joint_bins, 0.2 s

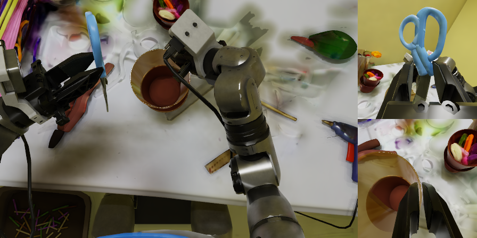R joints -51 -8 7 1 -27 69 68, 346 -31 117, 36 58 -73, 78 -62 -10, 6. L joints -12 63 1 -21 -91 18 -30, 279 89 274, 49 -85 20, -81 -36 45, 26. Camera 147 -2 704, 13 -6 -99, -1 -100 6

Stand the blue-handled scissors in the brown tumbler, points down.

128 128 128 128 128 128 128 0 86 88 109 149 136 126 150 0
